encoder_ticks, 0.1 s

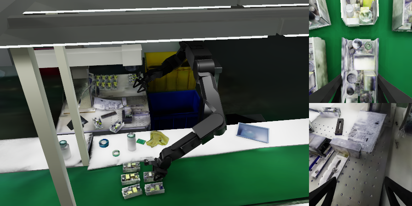R joints -10 43 41 -116 -37 -27 39, 406 -187 102, 76 28 -58, 35 -94 1, 80. L joints -1 -63 -18 66 65 -13 -40, 344 589 -11, 40 0 -92, 2 -100 1, 49. Camera 455 1631 1210, -9 -82 -56, -99 10 0
1932,2535,2518,724,1631,1741,2486,80,2041,1326,1848,2795,2787,1900,1597,49

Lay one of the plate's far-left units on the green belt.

1932,2535,2518,724,1631,1741,2486,80,2042,1326,1847,2793,2786,1901,1598,6
